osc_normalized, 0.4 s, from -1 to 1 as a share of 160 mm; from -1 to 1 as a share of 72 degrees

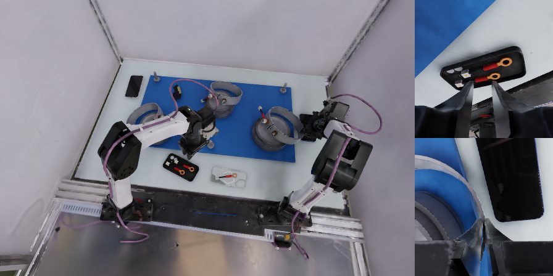R 362 -428 56, 58 4 -81, -35 -89 -30, 5. L 229 76 73, 2 -2 -100, -74 -67 0, 24. Camera -149 -25 937, 47 3 -88, 3 -100 -1

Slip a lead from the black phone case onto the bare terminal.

[0.000, 0.000, 0.000, 0.000, 0.000, 0.000, 1.00, -0.006, 0.001, -0.006, 0.014, 0.000, -0.596, 0.47]
